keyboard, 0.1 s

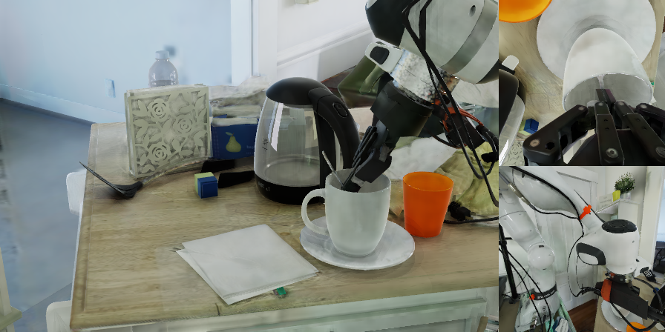R 149 396 883, -45 89 5, -11 0 -99, 6. Camera 498, 0 38 93, 100 0 0

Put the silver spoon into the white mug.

> z17
